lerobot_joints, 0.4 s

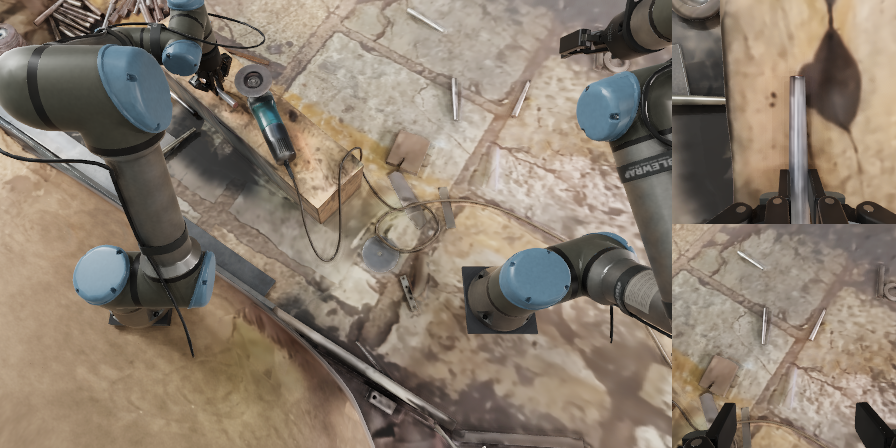R joints -73 -53 -111 -79 83 15, 367 -488 551, 48 0 -88, 0 -100 0, 88. L joints -89 -115 -105 -52 90 -47, 577 300 158, 0 1 -100, 74 -67 0, 16. Camera -222 -30 1213, 36 0 -93, 1 -100 1
{"right_j1.pos": -72.9, "right_j2.pos": -53.4, "right_j3.pos": -111.4, "right_j4.pos": -79.1, "right_j5.pos": 82.9, "right_j6.pos": 15.1, "right_grip.pos": 100, "left_j1.pos": -89.4, "left_j2.pos": -114.7, "left_j3.pos": -104.8, "left_j4.pos": -51.9, "left_j5.pos": 89.8, "left_j6.pos": -47.0, "left_grip.pos": 18}

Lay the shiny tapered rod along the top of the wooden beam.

{"right_j1.pos": -72.9, "right_j2.pos": -53.4, "right_j3.pos": -111.4, "right_j4.pos": -79.1, "right_j5.pos": 82.9, "right_j6.pos": 15.1, "right_grip.pos": 100, "left_j1.pos": -89.2, "left_j2.pos": -115.1, "left_j3.pos": -105.0, "left_j4.pos": -51.4, "left_j5.pos": 89.3, "left_j6.pos": -46.7, "left_grip.pos": 34}
